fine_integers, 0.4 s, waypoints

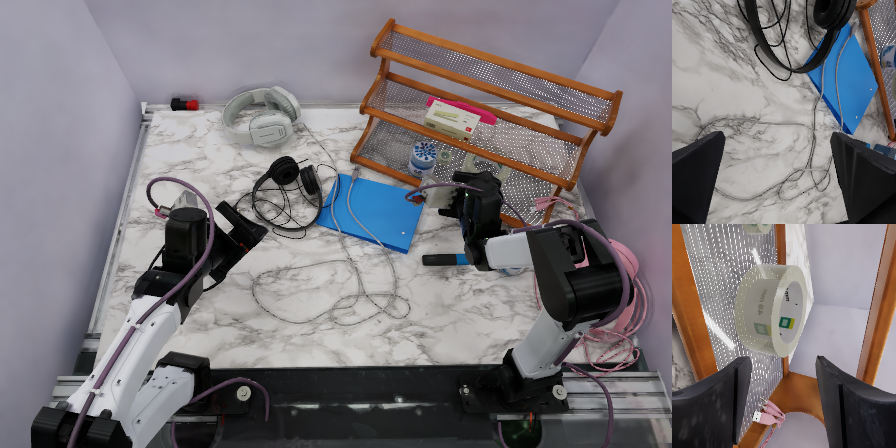R 436 -290 97, 92 -8 -37, 35 -19 92, 53. L 270 214 139, 77 -23 -60, 31 -69 66, 89. Camera -160 37 961, 50 0 -87, 0 -100 0
43623,-28968,9671,16665,12986,10457,5266,26953,21430,13893,22831,8016,9770,8940

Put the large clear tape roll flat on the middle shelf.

46629,-30236,6175,17686,13966,10015,5226,26976,21448,13914,22826,8022,9786,8940
